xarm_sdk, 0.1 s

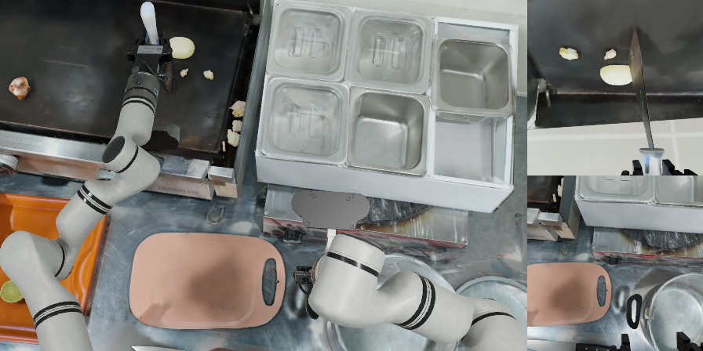R 256 -73 418, 25 3 -97, 12 -99 0, 54. L 689 313 378, 95 15 -28, -16 99 1, 26. Camera 2 -21 1329, 41 7 -91, 17 -99 0
right.set_servo_cartesian([256.4, -73.0, 418.5, 179.9, -14.5, 6.9])
right.set_gripper_position(725)
left.set_servo_cartesian([689.4, 313.5, 378.3, 178.5, 74.0, -172.5])
left.set_gripper_position(346)

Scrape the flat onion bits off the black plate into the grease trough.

right.set_servo_cartesian([256.4, -73.2, 418.4, 180.0, -14.4, 6.8])
right.set_gripper_position(736)
left.set_servo_cartesian([690.7, 311.6, 377.4, 178.8, 74.5, -172.7])
left.set_gripper_position(0)
